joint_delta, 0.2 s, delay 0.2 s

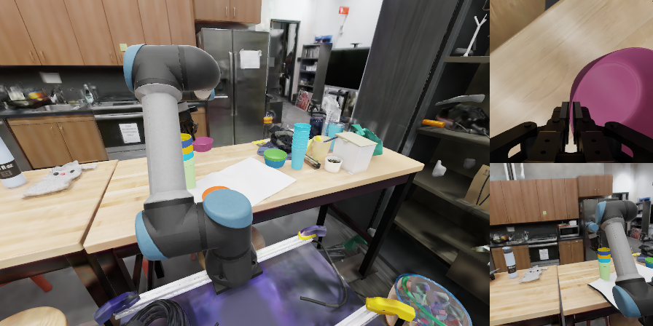R joints -191 -52 70 -100 -102 31, 702 -54 111, -17 -18 -97, -64 -72 25, 4. Camera -360 127 520, 79 -38 -48, -43 -90 0

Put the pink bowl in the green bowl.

R368377661430485365496
